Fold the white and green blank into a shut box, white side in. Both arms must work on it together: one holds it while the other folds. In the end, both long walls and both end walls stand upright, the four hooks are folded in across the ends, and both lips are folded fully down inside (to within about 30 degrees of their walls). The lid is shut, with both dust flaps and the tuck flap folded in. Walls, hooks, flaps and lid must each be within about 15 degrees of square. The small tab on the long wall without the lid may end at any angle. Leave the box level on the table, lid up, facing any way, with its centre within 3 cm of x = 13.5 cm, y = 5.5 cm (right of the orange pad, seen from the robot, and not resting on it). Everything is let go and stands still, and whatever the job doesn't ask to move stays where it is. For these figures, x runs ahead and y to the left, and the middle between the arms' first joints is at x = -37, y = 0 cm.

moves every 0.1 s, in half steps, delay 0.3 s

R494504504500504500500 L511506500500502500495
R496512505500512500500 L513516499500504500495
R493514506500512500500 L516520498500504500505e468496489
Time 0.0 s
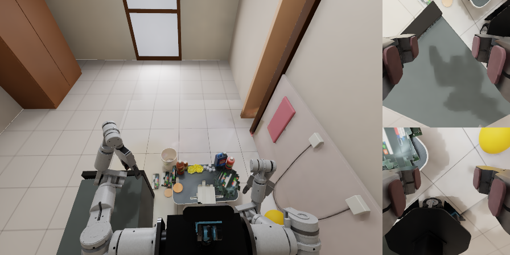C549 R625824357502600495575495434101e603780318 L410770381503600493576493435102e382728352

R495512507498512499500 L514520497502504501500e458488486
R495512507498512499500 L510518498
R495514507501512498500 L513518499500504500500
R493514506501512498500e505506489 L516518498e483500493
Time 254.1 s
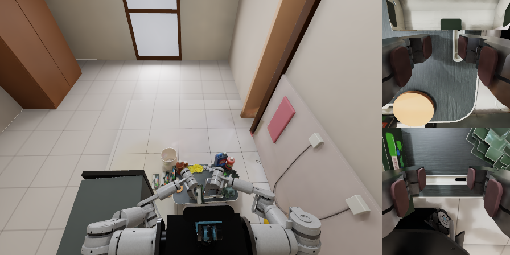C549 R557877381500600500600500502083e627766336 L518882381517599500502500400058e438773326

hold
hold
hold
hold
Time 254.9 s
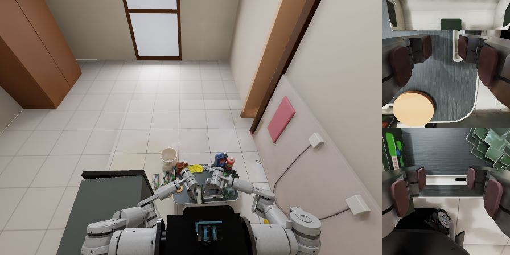C549 R557877381500600500600500502083e627766336 L518882381517599500502500400057e438773326

hold
hold
hold
hold
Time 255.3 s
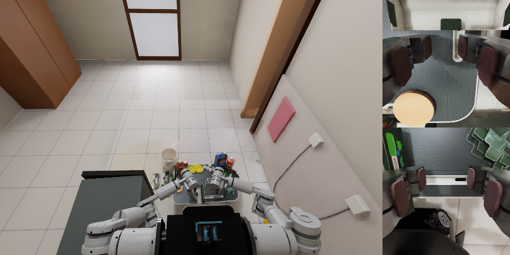C549 R557877381500600500600500502083e627766336 L518882381517599500502500400058e438773326

hold
R497500501 L501502498
L502504496
R497502501 L503504497499498497500
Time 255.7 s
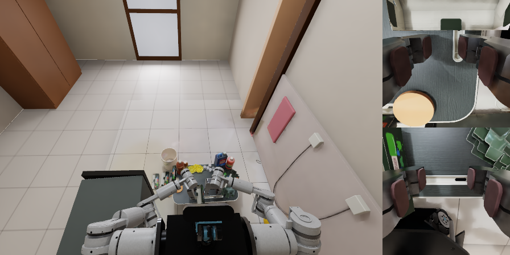C549 R557877381500600500600500502083e627766336 L518882381517599500502500400058e438773326

L503504499500498496500
L501504498
R497500501
R495500502 L503500499
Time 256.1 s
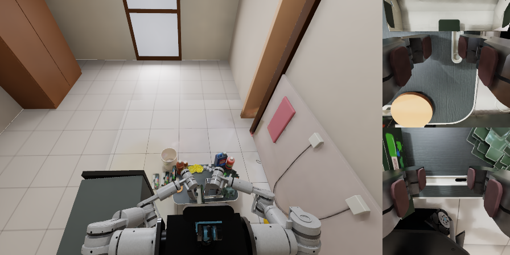C549 R557877381500600500600500502083e626766336 L518883380518598500502500400058e438773326

R497502501 L503500499
R497502501 L504500500
R497502503 L504502500
R495500502
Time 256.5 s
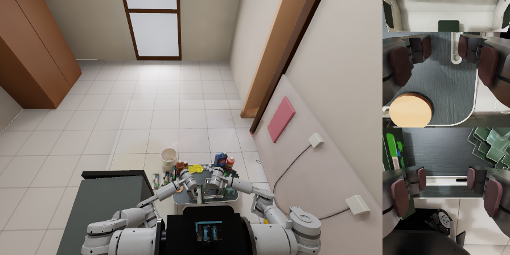C549 R557878381500600500600500502083e626766336 L519883380519598500502500400058e437774325

hold
hold
hold
hold
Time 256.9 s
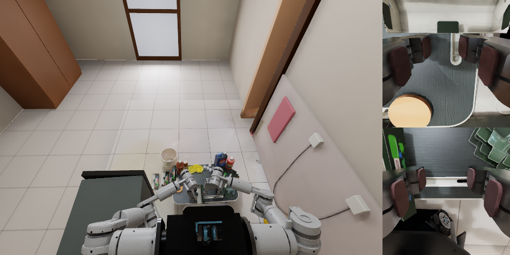C549 R556878382500600500600500502083e625766336 L519883380519598500502500400058e438774325

hold
hold
hold
hold
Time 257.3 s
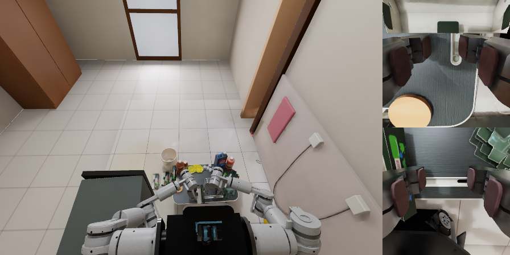C549 R556878382500600500600500502083e625766337 L519883380519598500502500400058e438774325

hold
hold
hold
hold
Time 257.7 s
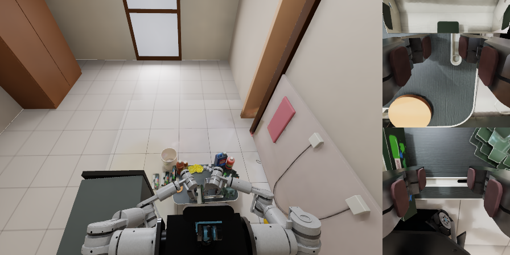C549 R556878382500600500600500502083e625766337 L519883380519598500502500400058e438774325

hold
hold
hold
hold
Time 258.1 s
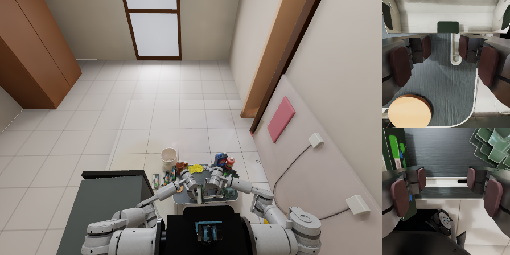C549 R556878382500600500600500502083e625766337 L519883380519598500502500400058e438774325

hold
hold
hold
hold
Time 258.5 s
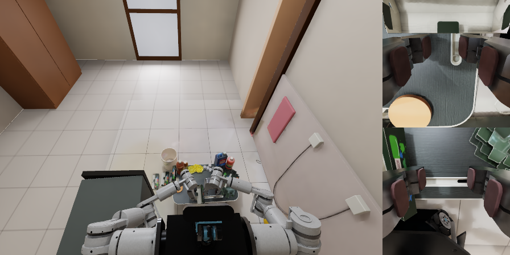C549 R556878382500600500600500502083e625766337 L519883380519598500502500400058e438774325

hold
hold
hold
hold
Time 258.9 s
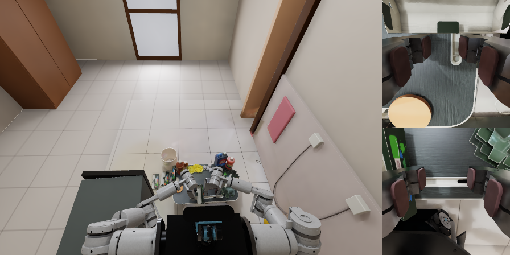C549 R556878382500600500600500502083e625766337 L519883380519598500502500400058e438774325

hold
hold
hold
hold
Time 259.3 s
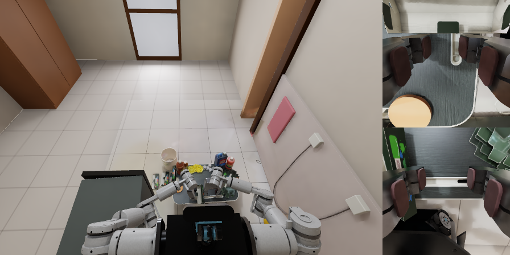C549 R556878382500600500600500502083e625766337 L519883380519598500502500400057e438774325

hold
hold
hold
hold
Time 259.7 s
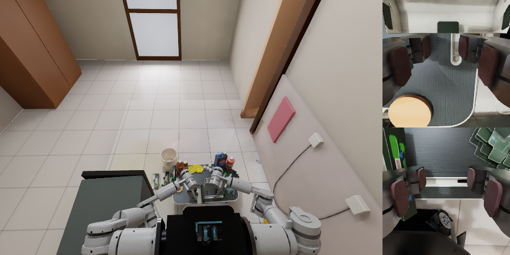C549 R556878382500600500600500502083e625766337 L519883380519598500502500400057e438774325

hold
hold
hold
hold
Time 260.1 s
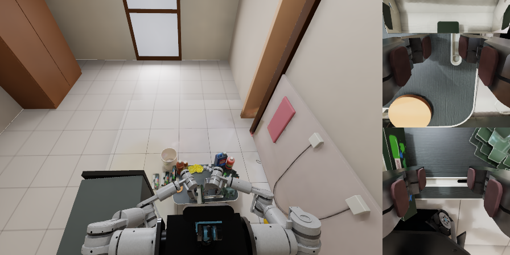C549 R556878382500600500600500502083e625766337 L519883380519598500502500400057e438774325

hold
hold
hold
hold
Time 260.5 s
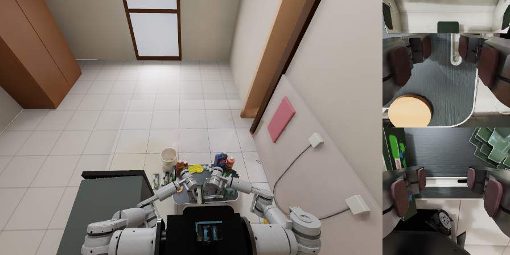C549 R556878382500600500600500502083e625766337 L519883380519598500502500400056e438774325

hold
hold
hold
hold
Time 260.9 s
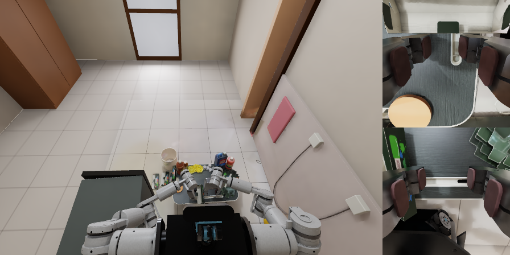C549 R556878382500600500600500502083e625766337 L519883380519598500502500400056e438774325

hold
hold
hold
hold
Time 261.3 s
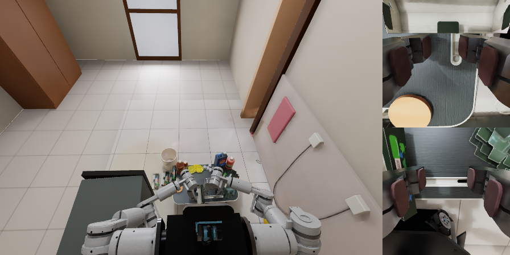C549 R556878382500600500600500502083e625766337 L519883380519598500502500400056e438774325

hold
hold
hold
hold
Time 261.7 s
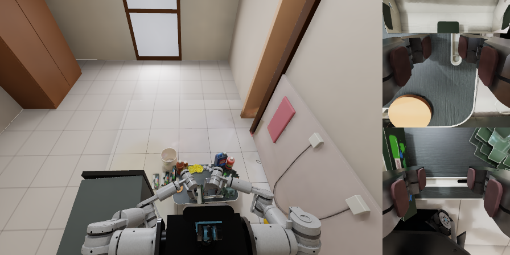C549 R556878382500600500600500502083e625766337 L519883380519598500502500400056e438774325

hold
hold
hold
hold
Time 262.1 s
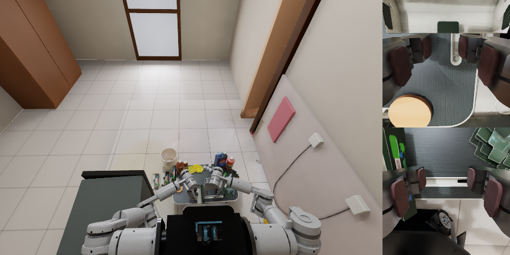C549 R556878382500600500600500502083e625766337 L519883380519598500502500400056e438774325

hold
hold
hold
hold
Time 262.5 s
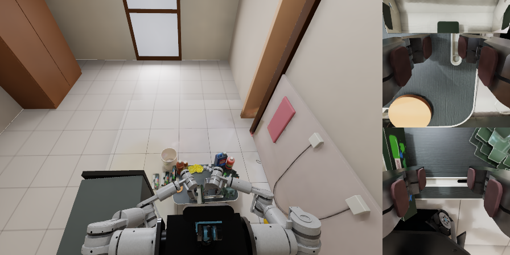C549 R556878382500600500600500502083e625766337 L519883380519598500502500400056e438774325

hold
hold
hold
hold
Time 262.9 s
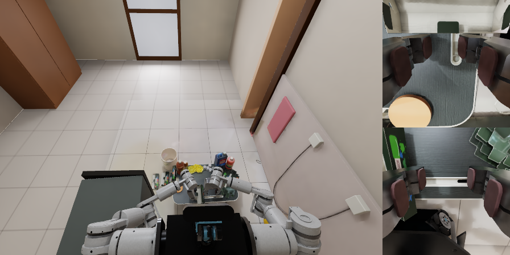C549 R556878382500600500600500502083e625766337 L519883380519598500502500400056e438774325

hold
hold
hold
hold
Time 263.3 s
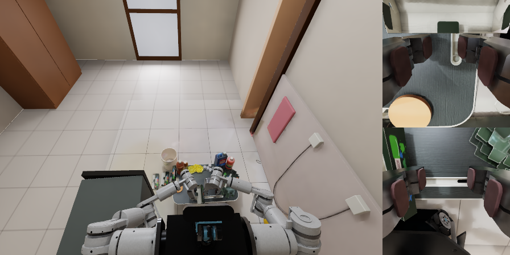C549 R556878382500600500600500502083e625766337 L519883380519598500502500400057e438774325

hold
hold
hold
hold
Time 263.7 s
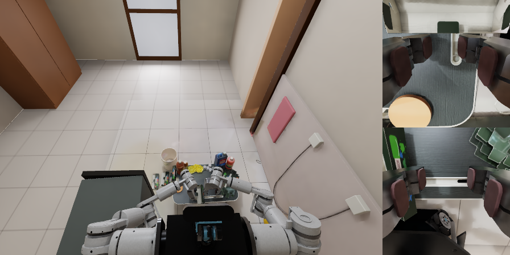C549 R556878382500600500600500502083e625766337 L519883380519598500502500400057e438774325

hold
hold
hold
hold
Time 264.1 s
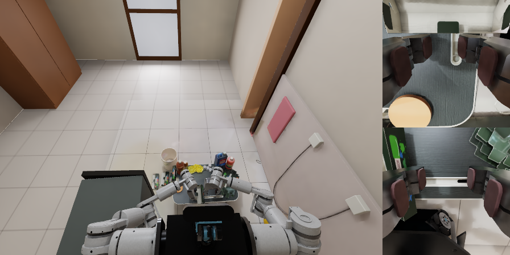C549 R556878382500600500600500502083e625766337 L519883380519598500502500400057e438774325

hold
hold
hold
hold
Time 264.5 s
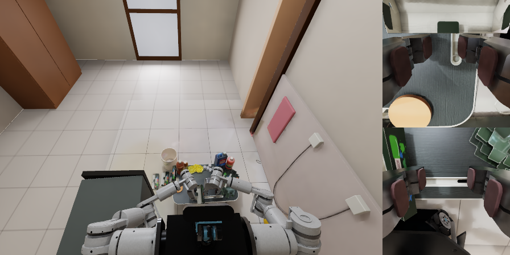C549 R556878382500600500600500502083e625766337 L519883380519598500502500400057e438774325

hold
hold
hold
hold
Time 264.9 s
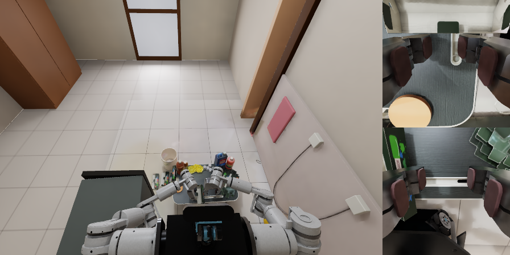C549 R556878382500600500600500502083e625766337 L519883380519598500502500400058e438774325

hold
hold
hold
hold
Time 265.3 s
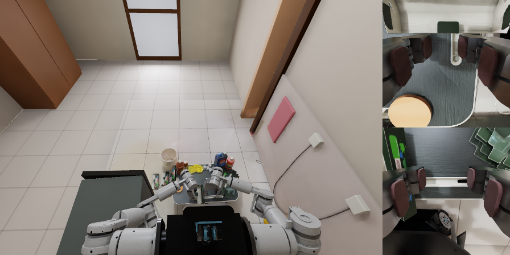C549 R556878382500600500600500502083e625766337 L519883380519598500502500400058e438774325

hold
hold
hold
hold
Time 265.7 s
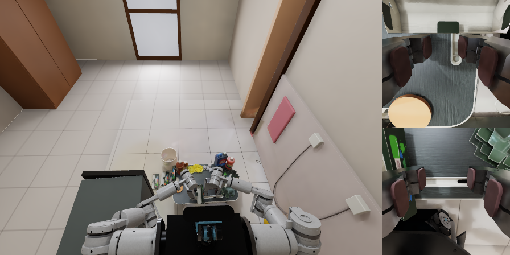C549 R556878382500600500600500502083e625766337 L519883380519598500502500400058e438774325

hold
hold
hold
hold
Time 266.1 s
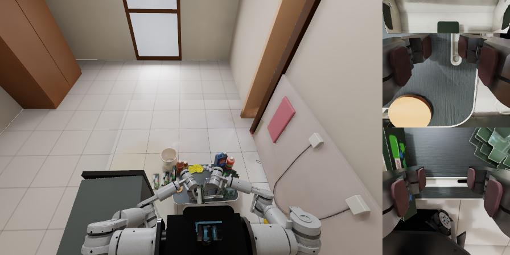C549 R556878382500600500600500502083e625766337 L519883380519598500502500400058e438774325

hold
hold
hold
hold
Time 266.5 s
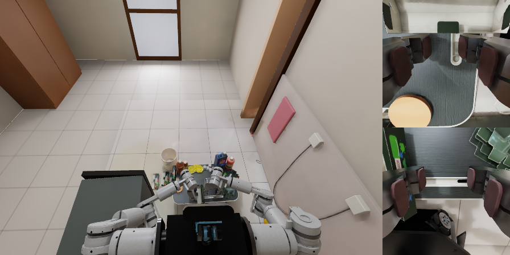C549 R556878382500600500600500502083e625766337 L519883380519598500502500400058e438774325

hold
hold
hold
hold
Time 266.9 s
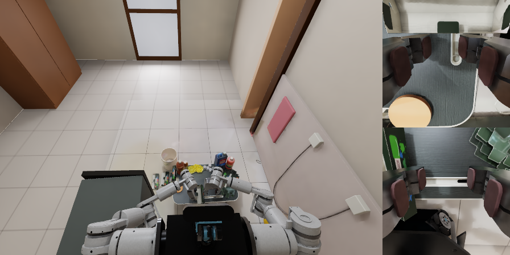C549 R556878382500600500600500502083e625766337 L519883380519598500502500400058e438774325

hold
hold
hold
hold
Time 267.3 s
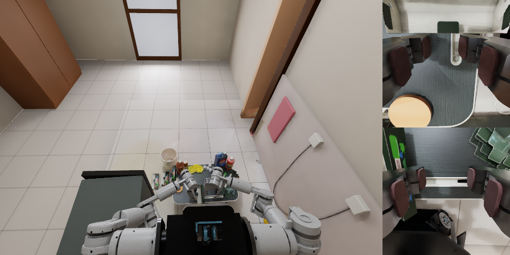C549 R556878382500600500600500502083e625766337 L519883380519598500502500400058e438774325

hold
hold
hold
hold
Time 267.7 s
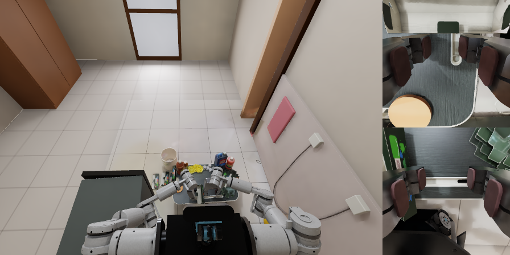C549 R556878382500600500600500502083e625766337 L519883380519598500502500400058e438774325

hold
hold
hold
hold
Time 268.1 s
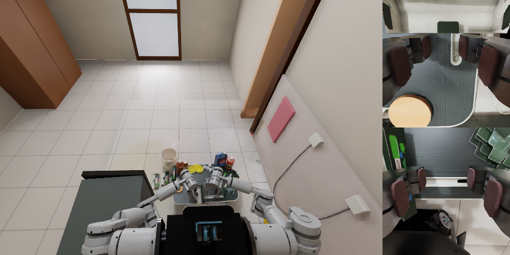C549 R556878382500600500600500502083e625766337 L519883380519598500502500400058e438774325

hold
hold
hold
hold
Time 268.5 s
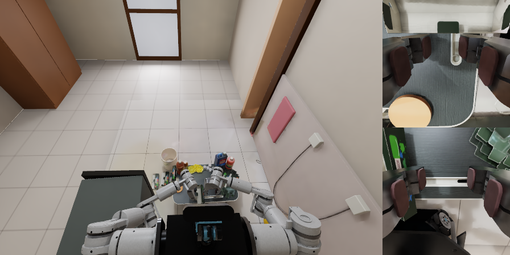C549 R556878382500600500600500502083e625766337 L519883380519598500502500400058e438774325

hold
hold
hold
hold
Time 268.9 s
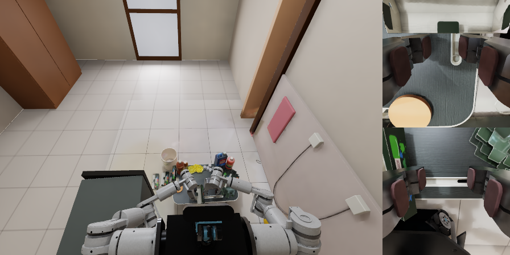C549 R556878382500600500600500502083e625766337 L519883380519598500502500400058e438774325

hold
hold
hold
hold
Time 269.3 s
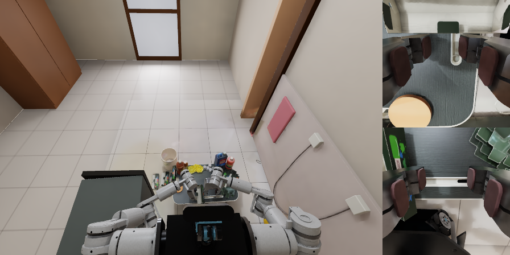C549 R556878382500600500600500502083e625766337 L519883380519598500502500400058e438774325

hold
hold
hold
hold
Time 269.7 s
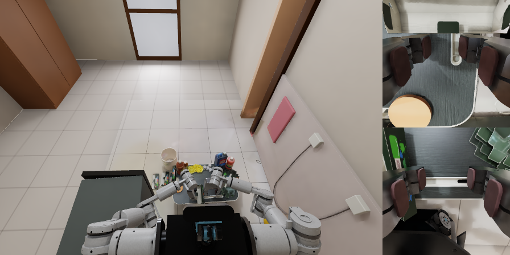C549 R556878382500600500600500502083e625766337 L519883380519598500502500400057e438774325

hold
hold
hold
hold
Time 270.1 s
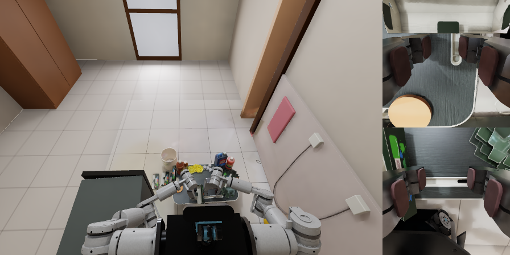C549 R556878382500600500600500502083e625766337 L519883380519598500502500400057e438774325

hold
hold
hold
hold
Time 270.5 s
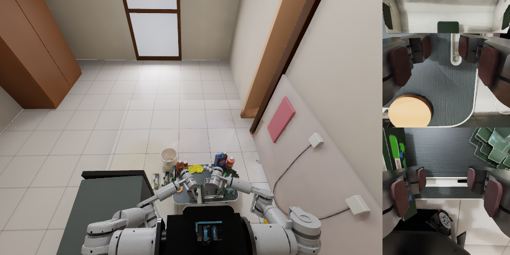C549 R556878382500600500600500502083e625766337 L519883380519598500502500400057e438774325

hold
hold
hold
hold
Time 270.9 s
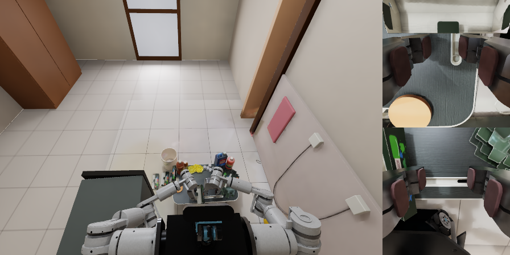C549 R556878382500600500600500502083e625766337 L519883380519598500502500400056e438774325

hold
hold
hold
hold
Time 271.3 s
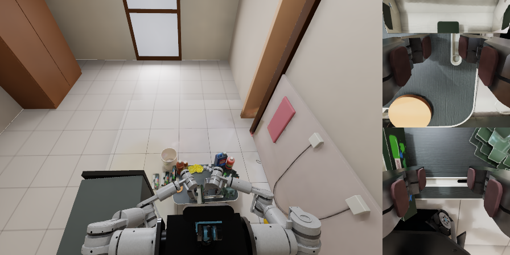C549 R556878382500600500600500502083e625766337 L519883380519598500502500400056e438774325

hold
hold
hold
hold
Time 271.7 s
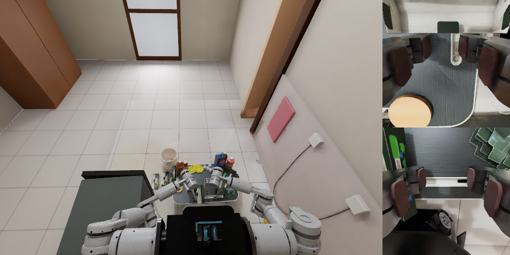C549 R556878382500600500600500502083e625766337 L519883380519598500502500400056e438774325

hold
hold
hold
hold
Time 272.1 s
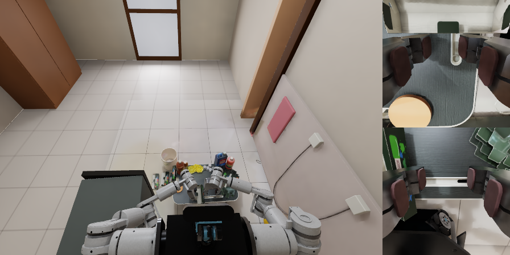C549 R556878382500600500600500502083e625766337 L519883380519598500502500400056e438774325

hold
hold
hold
hold
